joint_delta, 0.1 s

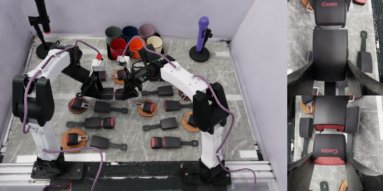R joints 34 117 95 -41 -55 -27, 301 55 156, -24 83 -51, 91 1 -41, 51. L joints -7 109 86 -80 60 79, 299 151 153, -20 -85 -49, -93 1 36, 49. Camera -165 12 963, 49 -4 -87, 2 -100 6

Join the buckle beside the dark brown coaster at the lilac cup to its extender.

R516542515591552478458 L532530495558488571456
